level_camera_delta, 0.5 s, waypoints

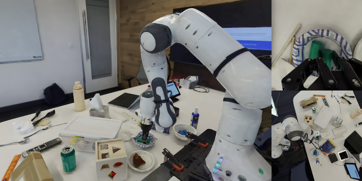R 76 623 811, 2 98 20, -22 19 -96, 29. Camera 661, 1 34 94, 100 -2 0

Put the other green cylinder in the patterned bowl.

R500498499499500500511
